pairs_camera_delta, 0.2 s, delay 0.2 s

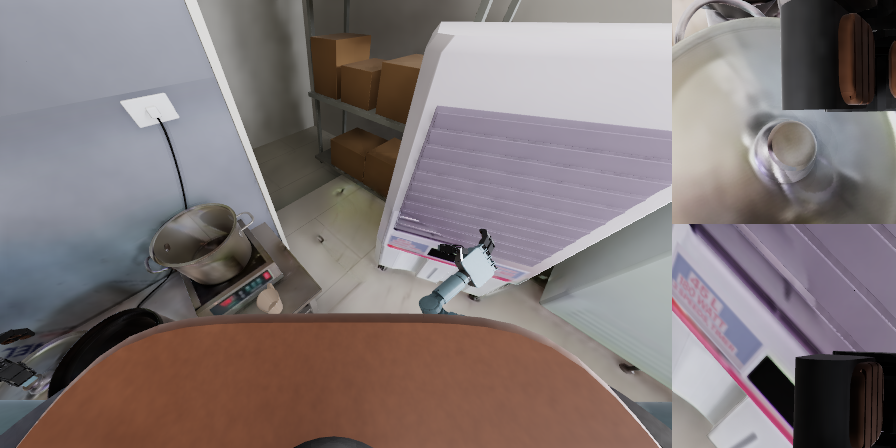R 465 90 726, -19 -6 98, -97 13 -18, 144, tips -79 -43 124, -125 -203 92, -100 -217 86, -14 -81 62, 5 -92 53. L -858 390 502, 0 83 56, -87 -28 40, 133, tips -79 51 120, -111 199 98, -87 212 93, -12 82 60, 8 92 54. Base. Camera 929, -1 -64 -77

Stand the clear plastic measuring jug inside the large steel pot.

R: position x=+0 y=+0 z=+0 rotation rx=+0.0 ry=+0.0 rz=+0.1 grip=+1 index index_x=+0 index_y=+0 index_z=-1 middle middle_x=+0 middle_y=+0 middle_z=+0 | L: position x=+63 y=-84 z=-27 rotation rx=+3.0 ry=+7.2 rz=+4.0 grip=+12 thumb thumb_x=-1 thumb_y=-2 thumb_z=+1 index index_x=-3 index_y=+6 index_z=-5 middle middle_x=-3 middle_y=+6 middle_z=-5 ring ring_x=+0 ring_y=+0 ring_z=+1 little little_x=+0 little_y=+0 little_z=+0 | base forward=+0 left=+0 turn_left=+0.0
